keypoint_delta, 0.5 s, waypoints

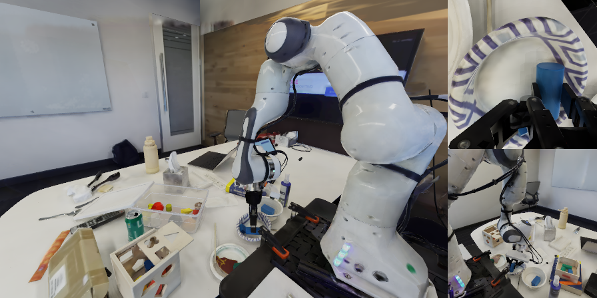R 143 561 597, 6 96 -27, -16 -26 -95, 28. Camera 610, 1 34 94, 100 -3 0

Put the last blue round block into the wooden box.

R505416541503494485520509538
